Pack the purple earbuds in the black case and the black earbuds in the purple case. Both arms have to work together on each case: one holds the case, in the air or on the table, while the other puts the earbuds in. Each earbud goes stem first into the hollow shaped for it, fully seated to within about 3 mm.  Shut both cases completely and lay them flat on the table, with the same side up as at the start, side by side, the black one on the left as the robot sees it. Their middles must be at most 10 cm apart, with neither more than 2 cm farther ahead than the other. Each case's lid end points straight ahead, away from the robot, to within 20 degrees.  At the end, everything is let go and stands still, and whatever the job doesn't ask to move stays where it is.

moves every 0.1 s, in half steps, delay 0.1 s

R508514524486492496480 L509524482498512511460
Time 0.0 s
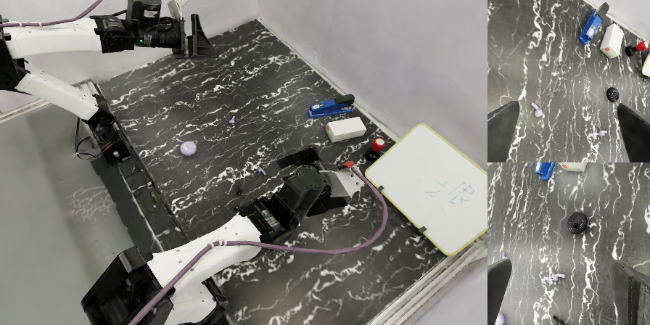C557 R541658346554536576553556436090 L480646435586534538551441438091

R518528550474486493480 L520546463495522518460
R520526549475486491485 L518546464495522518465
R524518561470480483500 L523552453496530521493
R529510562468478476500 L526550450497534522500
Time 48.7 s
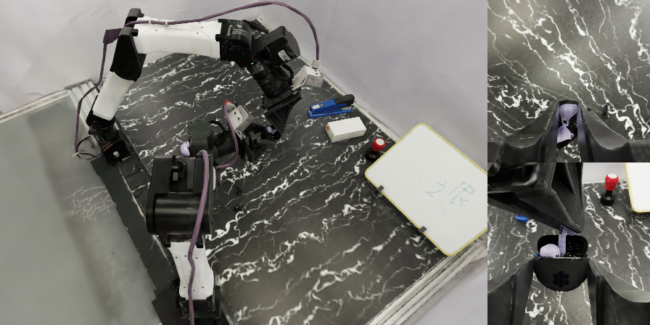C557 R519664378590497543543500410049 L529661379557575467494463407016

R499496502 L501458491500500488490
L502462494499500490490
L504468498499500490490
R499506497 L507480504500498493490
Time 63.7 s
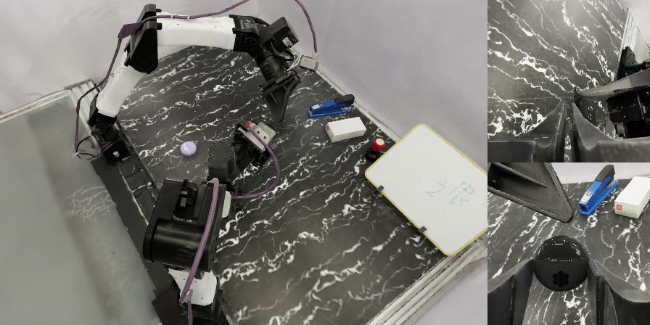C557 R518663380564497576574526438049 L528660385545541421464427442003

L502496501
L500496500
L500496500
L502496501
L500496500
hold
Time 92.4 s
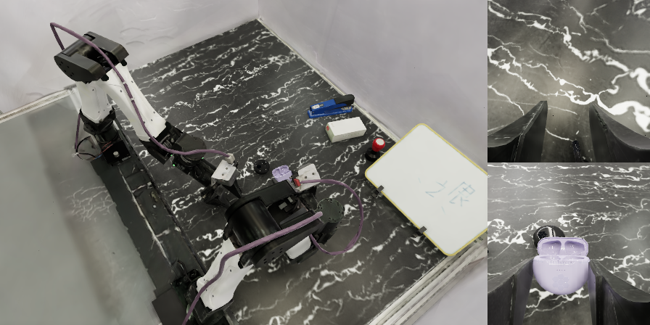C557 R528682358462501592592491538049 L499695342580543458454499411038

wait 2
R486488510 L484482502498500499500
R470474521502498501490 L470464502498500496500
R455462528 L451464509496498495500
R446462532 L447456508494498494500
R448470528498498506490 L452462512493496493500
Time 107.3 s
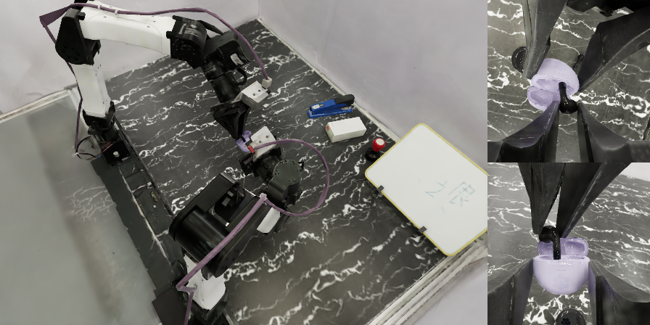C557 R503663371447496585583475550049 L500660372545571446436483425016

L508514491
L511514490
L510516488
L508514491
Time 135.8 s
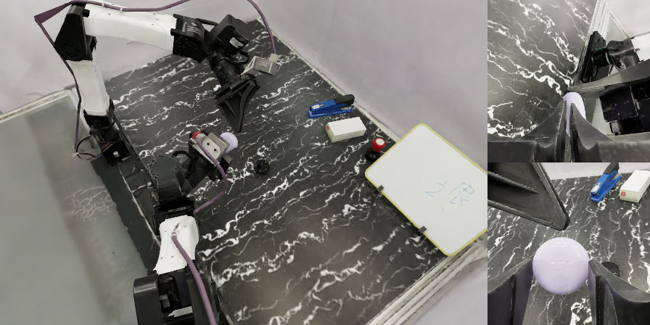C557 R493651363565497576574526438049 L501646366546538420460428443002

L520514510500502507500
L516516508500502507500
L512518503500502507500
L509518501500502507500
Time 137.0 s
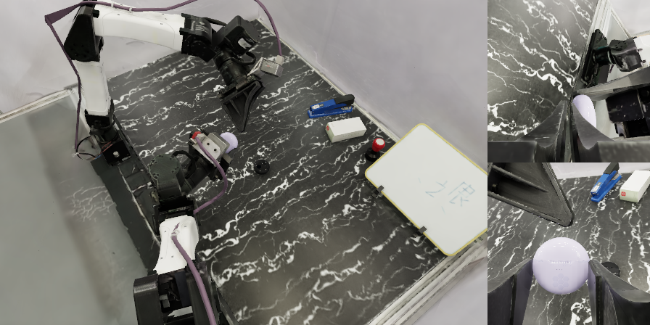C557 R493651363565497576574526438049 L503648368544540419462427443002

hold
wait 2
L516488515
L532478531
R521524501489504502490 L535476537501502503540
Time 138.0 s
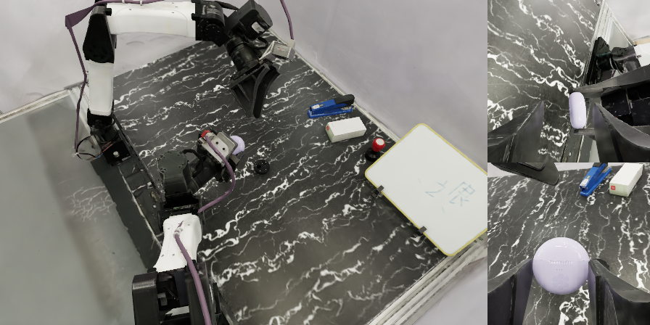C557 R500656363568506573571521433049 L510643374544540419461428443057

R548562507465502518490 L478510507499504509513
R547566502463502524490 L481508507
R545576496458502528490 L481506507498500503500
R557578494452504533490 L480504509
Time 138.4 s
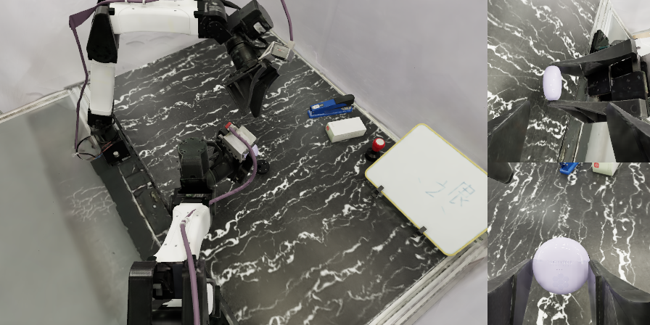C557 R507662364569521570568517428049 L508644376542541419462427444070

R561580490450506537490 L479504510
R552578486449504538490 L477500509497498498500
R548578481448504540490 L477492506
R549586477448504540490 L475490502497498493500
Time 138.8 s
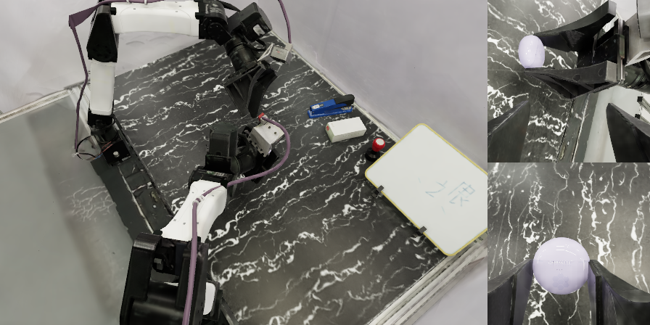C557 R518670364567545559562511422049 L507647377541541419465425444070

R548592474450506539490 L480482501498498492500
R531576475463504531490 L484482499498498492500
R521582475470504524490 L488482497498498492500
R515576481479502517490 L489486495
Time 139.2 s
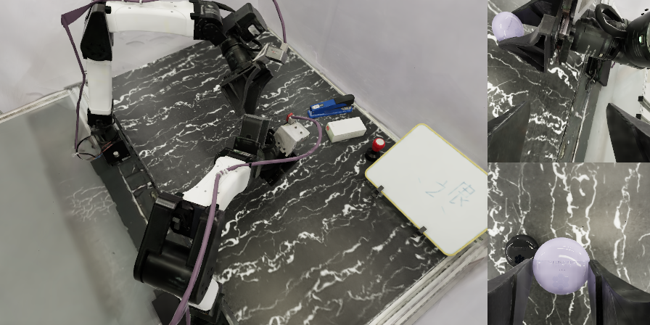C557 R526681362559567545557504418049 L505647378542541419464426444070

R521568490482504512490 L489488495
R520562491488504507490 L489486495
R516548498 L489486495
R511536502 L489486495
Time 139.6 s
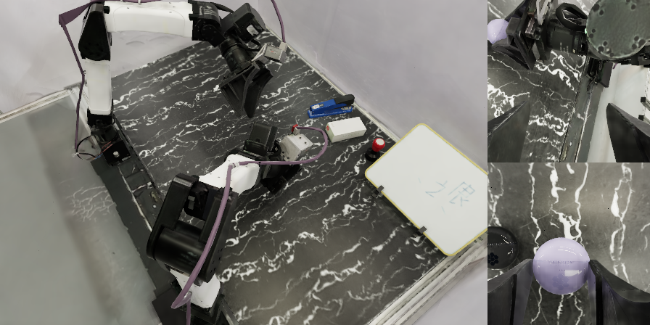C557 R527692360555575538556500417049 L505647378543540419462427443070

R510530499 L489486495
R507536493 L491486496
R505538489 L495490497
R507538490
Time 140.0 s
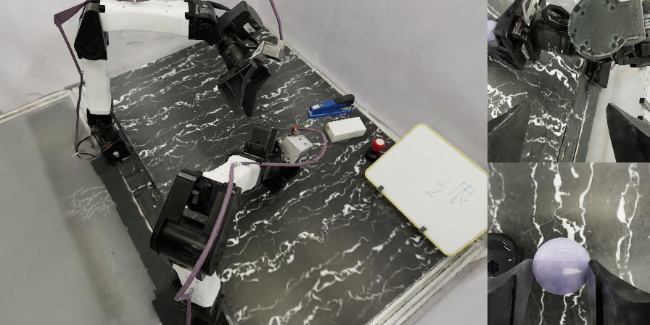C557 R528694362555574539557502418049 L504645377544539419462427444070

R506538487 L498504499
R506538487 L500506500
R506538487 L500504500
R506532487
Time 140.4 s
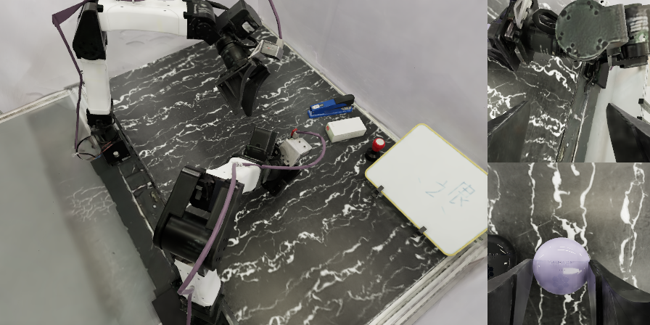C557 R528697362555574539557502418049 L504644377544539419462426444070

R506526487
R504520486
R504518486
R504518486
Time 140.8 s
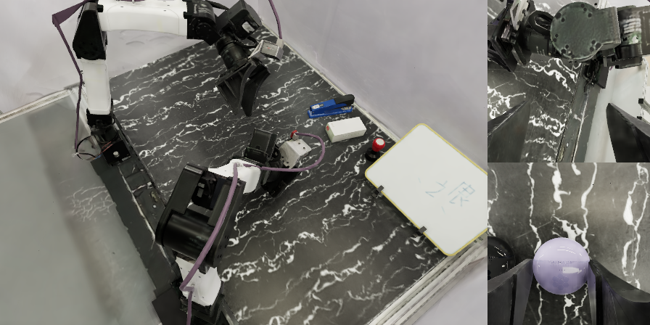C557 R528699362555573540557502418049 L504644377544539419462426444070

R505512489
R504504493
hold
hold
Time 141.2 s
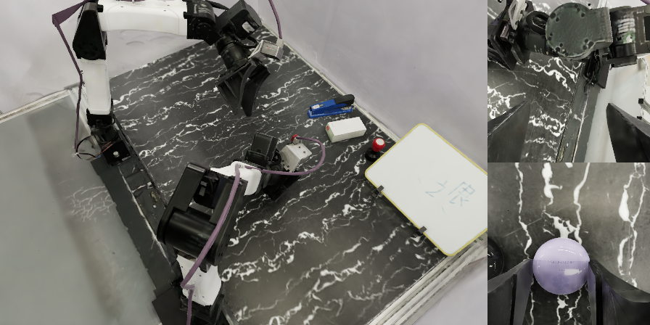C557 R528701360555574538556501417049 L504644377544539419462426444070

hold
R501498498500500500518
R501498498500500500517
R501498498500500500517
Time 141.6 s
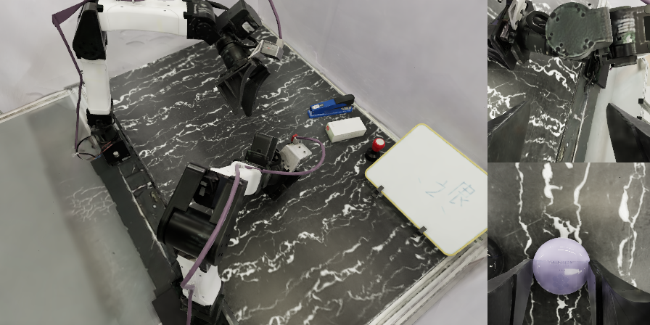C557 R528701360555574538556501417057 L504644377544539419462426444070

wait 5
R500496500
R500476500
R500456500
R502424497
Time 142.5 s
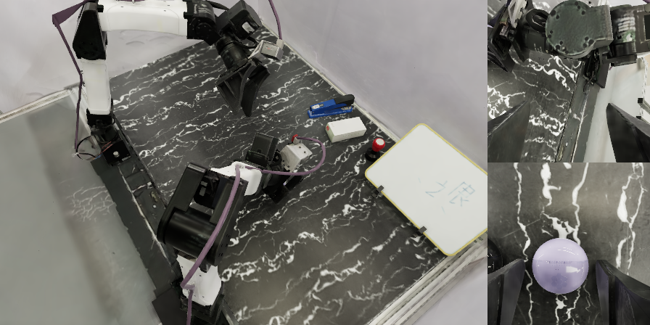C557 R528701360555574538556500417066 L503645377544539419463426444070

R507392497
R527380473
R543388442
R553408408
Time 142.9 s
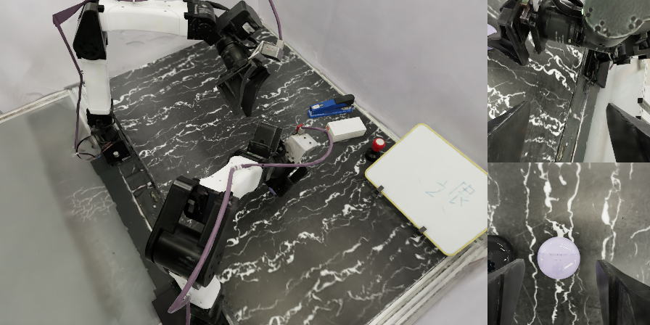C557 R532685357557572539555502416066 L504645377544539419463426444070

R555418397494496506500
R528444435494492506500
R506466473497488505500
R488484504497486505500
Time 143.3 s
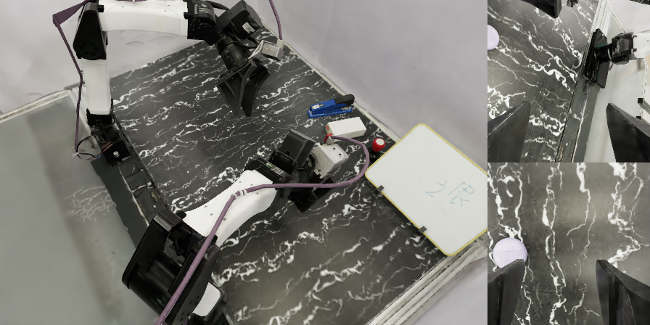C557 R542676343559573536551501414066 L504645377544539419463426444070

R484494513497488505500
R488490514499492504500
R493488514501494503500
R495488516502494501500
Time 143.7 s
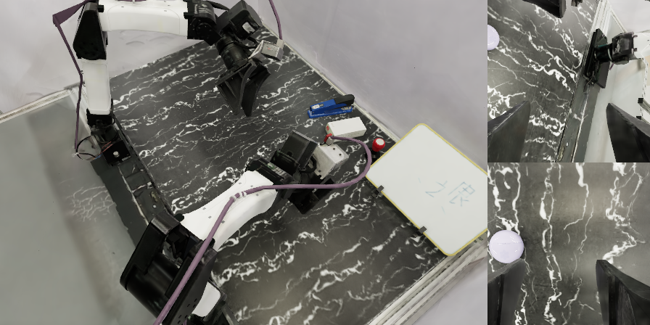C557 R541676342556574536554501416066 L504645377544539419462426444070

R495494511
R496502507
R497506501
R500504500
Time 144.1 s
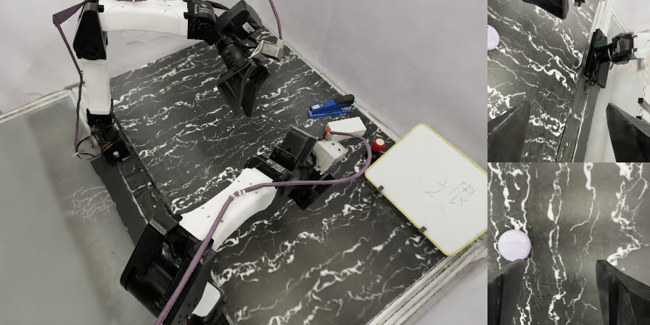C557 R540674344555574538556501417066 L504645377544539419462426444070

hold
hold
hold
hold
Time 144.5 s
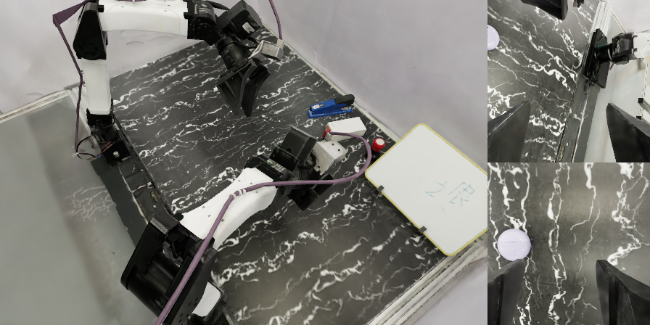C557 R540675344555574538556501417066 L504645377544539419462426444070

hold
hold
hold
hold
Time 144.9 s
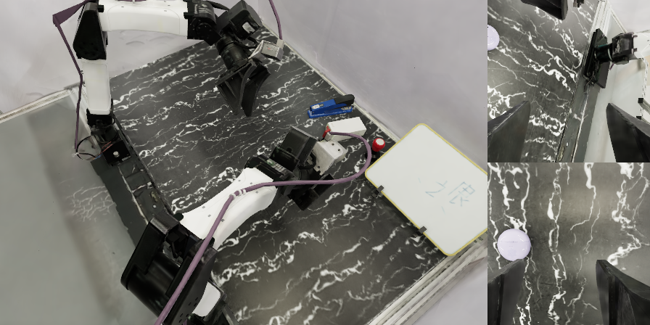C557 R540675344555574538556501417066 L504645377544539419462426444070

hold
hold
hold
hold
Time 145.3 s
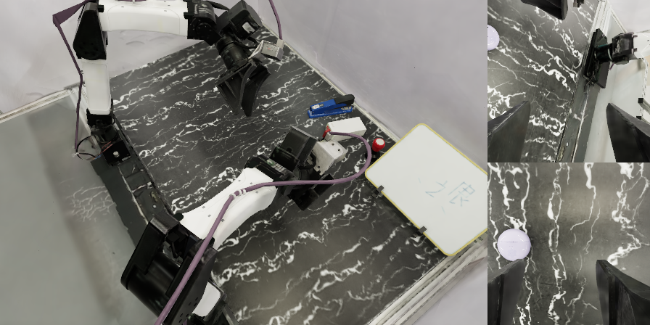C557 R540675344555574538556501417066 L504645377544539419462426444070

done
